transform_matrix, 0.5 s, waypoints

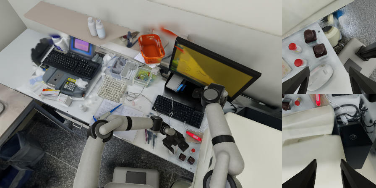R 409 -383 406, -10 -33 -94, 88 -46 6, 36. L 252 -235 169, -48 -41 -78, -65 76 1, 60. Camera 68 -35 1128, 48 3 -88, 8 -100 1
right matrix: 0.454 0.885 -0.103 0.409 0.824 -0.461 -0.330 -0.383 -0.339 0.065 -0.939 0.406; gripper: 0.036
left matrix: -0.586 -0.654 -0.479 0.252 -0.512 0.757 -0.406 -0.235 0.628 0.008 -0.778 0.169; gripper: 0.060

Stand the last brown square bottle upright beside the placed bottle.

right matrix: 0.446 0.890 -0.095 0.408 0.828 -0.451 -0.334 -0.383 -0.340 0.070 -0.938 0.405
left matrix: -0.580 -0.654 -0.485 0.251 -0.501 0.756 -0.421 -0.236 0.642 0.000 -0.766 0.174
